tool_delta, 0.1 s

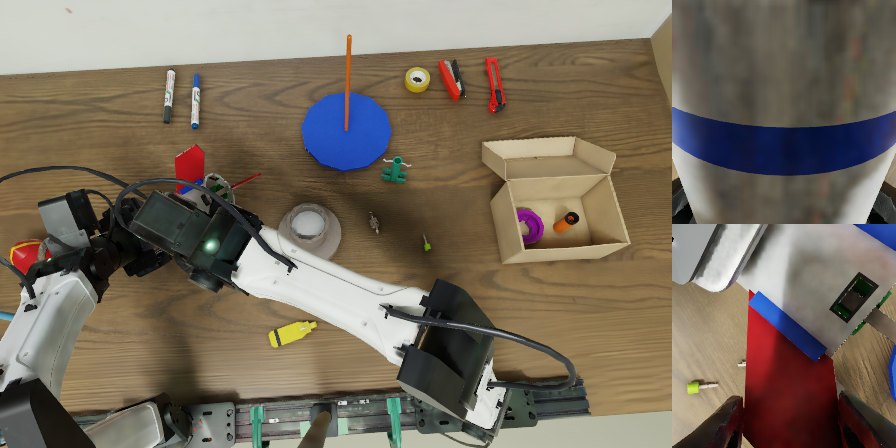R -177 655 229, -20 86 47, 43 -35 83, 44. L -323 739 262, 17 79 59, 47 46 -76, 69. Camera 835, 0 94 34, 100 0 0

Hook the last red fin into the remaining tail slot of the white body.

R503490511498497498456 L507504500499504502460
